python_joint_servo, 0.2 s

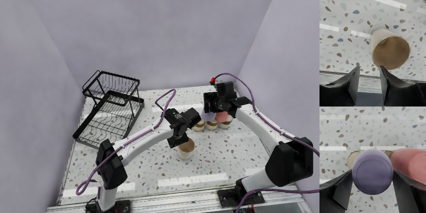R joints 10 86 72 -30 7 6, 400 -248 200, 72 1 -70, 2 -100 0, 67. L joints -59 112 108 -75 -18 -74, 223 -35 182, 36 -1 -93, 25 -96 11, 34. Camera -108 56 873, 63 -3 -78, -9 -100 -3
right.servo_j([0.170, 1.503, 1.253, -0.523, 0.115, 0.113])
right.gripper.move(0.067)
left.servo_j([-1.037, 1.952, 1.893, -1.308, -0.311, -1.287])
left.gripper.move(0.034)

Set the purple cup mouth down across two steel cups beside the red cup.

right.servo_j([0.171, 1.509, 1.257, -0.525, 0.113, 0.116])
right.gripper.move(0.027)
left.servo_j([-1.036, 1.953, 1.901, -1.309, -0.307, -1.285])
